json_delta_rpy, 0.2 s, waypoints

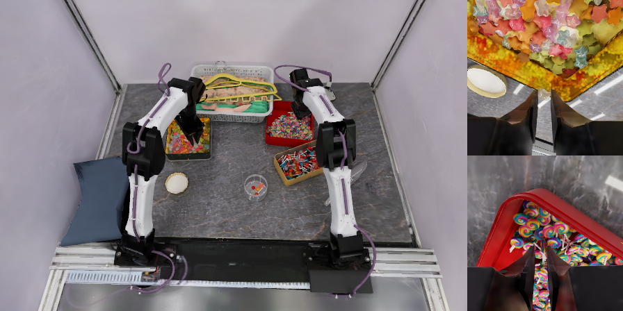R 555 -230 38, 35 -30 -89, -89 -40 -22, 12. L 398 180 89, 1 14 -99, 56 -82 -11, 14. Camera -182 -24 989, 50 5 -87, 3 -100 -4

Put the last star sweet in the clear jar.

{"right": {"position": {"x": -5.9, "y": -3.0, "z": 9.8}, "rotation": {"roll": 0.0, "pitch": 0.1, "yaw": -0.5}}, "left": {"position": {"x": -17.7, "y": -29.4, "z": 25.6}, "rotation": {"roll": -0.9, "pitch": -5.5, "yaw": -3.4}, "grip": 0.00}}
